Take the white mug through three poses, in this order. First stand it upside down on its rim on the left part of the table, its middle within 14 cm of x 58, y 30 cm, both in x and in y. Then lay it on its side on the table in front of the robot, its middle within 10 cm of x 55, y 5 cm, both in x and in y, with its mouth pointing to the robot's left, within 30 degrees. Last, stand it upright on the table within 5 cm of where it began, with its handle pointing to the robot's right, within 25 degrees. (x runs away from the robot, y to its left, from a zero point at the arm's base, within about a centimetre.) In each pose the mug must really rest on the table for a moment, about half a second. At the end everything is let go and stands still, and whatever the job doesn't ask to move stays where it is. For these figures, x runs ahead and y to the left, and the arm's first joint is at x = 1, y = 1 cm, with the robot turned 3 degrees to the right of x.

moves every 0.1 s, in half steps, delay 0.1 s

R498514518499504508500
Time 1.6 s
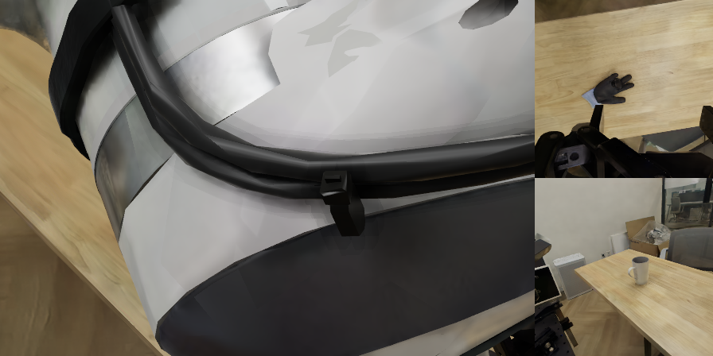C556 R529610300508599515441493580085e414532244

R496526538497508514500
R492542562496514522500
R492548582493516527500
R496542580493514527500
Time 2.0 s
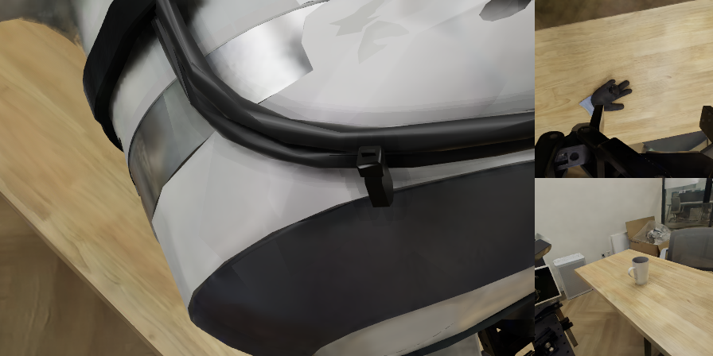C556 R527616305502599513445490583085e418532247

R500542582493514527500
R500542584495516528500
R497544586495516530500
R495544590495516530500
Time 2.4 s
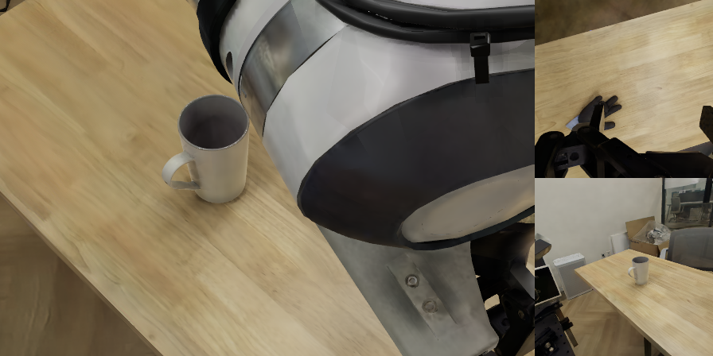C556 R526624316490599510452487587085e429531256

R495546590495516528500
R497546592493516527500
R495548590493516527500
R495548590495516528500
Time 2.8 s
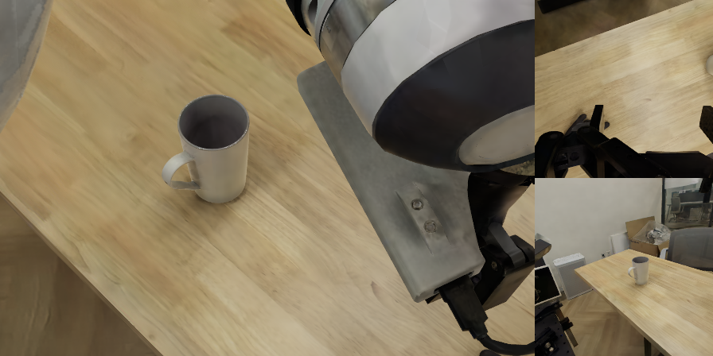C556 R525633328477597508461484591085e439533266

R495548590495516528500
R495548590495516526500
R493548590493516525500
R493548590493516525500
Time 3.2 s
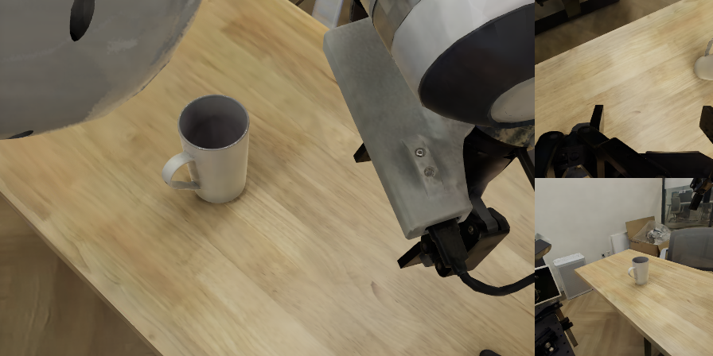C556 R523642340466594507470482594085e449537277

R491548590495516526500
R493550590495516528500
R493550588495516528500
R493552588493516527500
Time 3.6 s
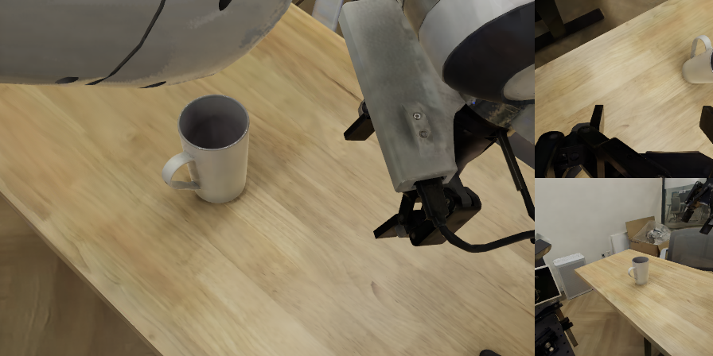C556 R521651351455589507479482596085e457543286

R491554588493516525500
R491554588495516526500
R489554587495516528500
R488554585495516528500
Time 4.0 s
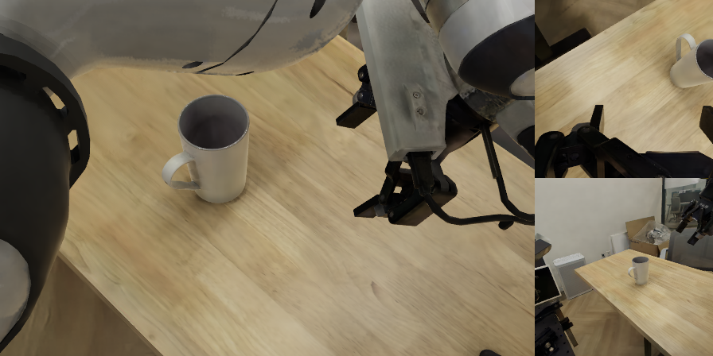C556 R518660362445583508488483598085e466553295

R490554585495516528500
R488556583495516528500
R488556581495516530500
R488556579495516530500
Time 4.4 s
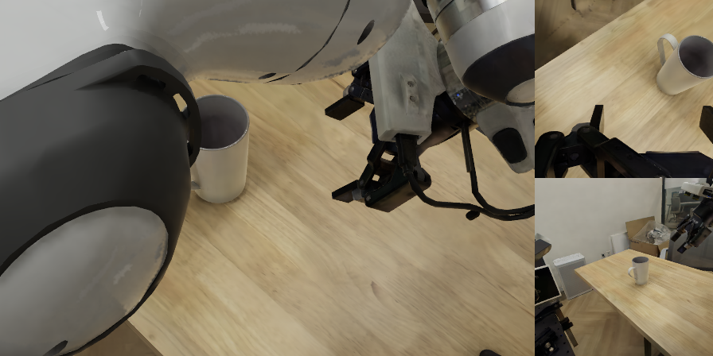C556 R515670373436576510498485599085e473564302

R488558577495518532500
R487560575495518532500
R487560573495520534500
R485562569497520534500
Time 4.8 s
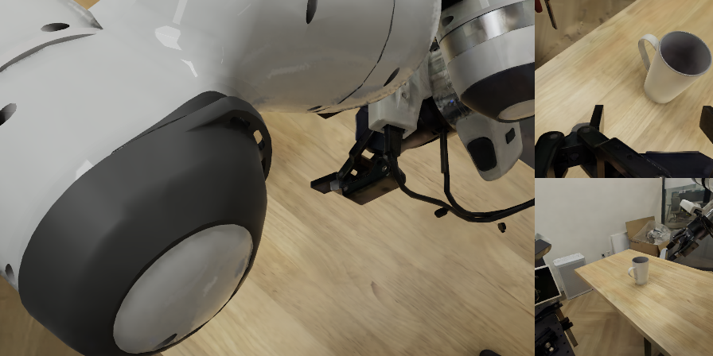C556 R511681383427567512507490599085e479579308

R484558563497520534500
R487550555497518532500
R492532543497514526500
R494522536500514522500
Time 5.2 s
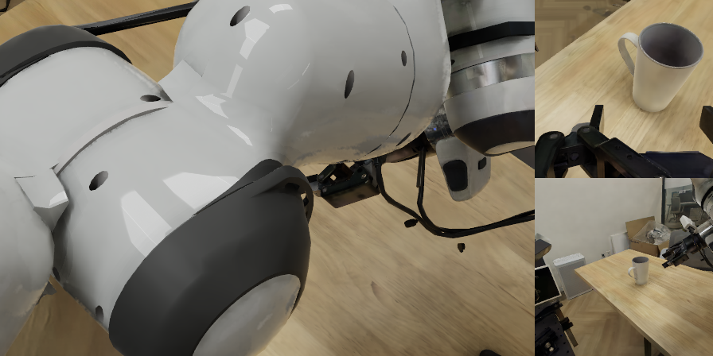C556 R507692389419557516516495599085e483593310

R495514530500512520500
R493508525500512518500
R494504521500510518500
R494502521500510516500
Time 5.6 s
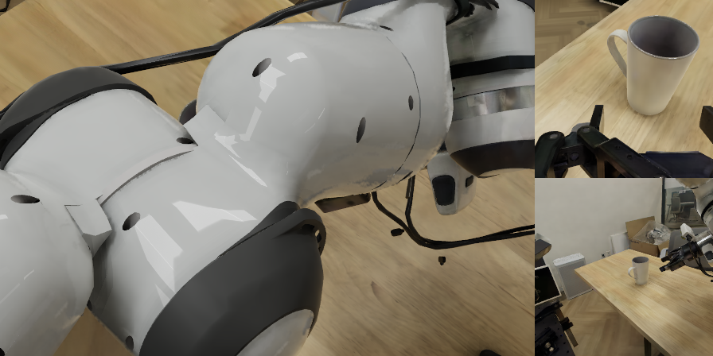C556 R505697392416552519521498598085e485601311

R496500520501510514500
R496500518501510514500
R496498518501508514500
R496498518501508514500
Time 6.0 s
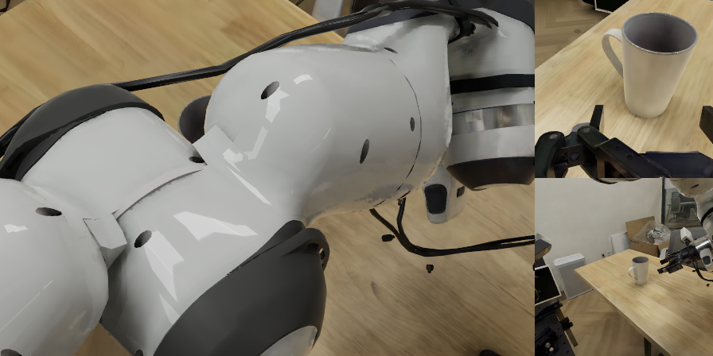C556 R504699393415548521524500597085e486605311

R498494516501506512500
R503490514501506510500
R505486513503506508500
R505482513503504506500
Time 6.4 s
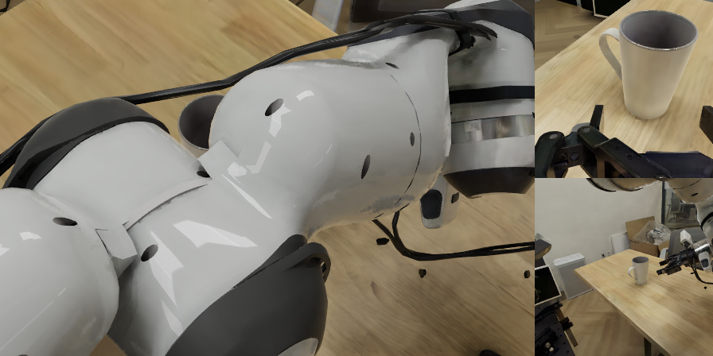C556 R504701393414546521525501597085e486608311

R503480510503504506500
R503482510503504506500
R503486508501504506500
R502492504
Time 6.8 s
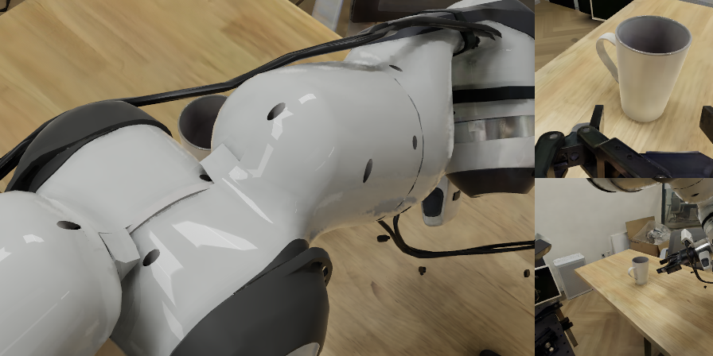C556 R504699394413544523526500597085e486608310

hold
hold
hold
hold
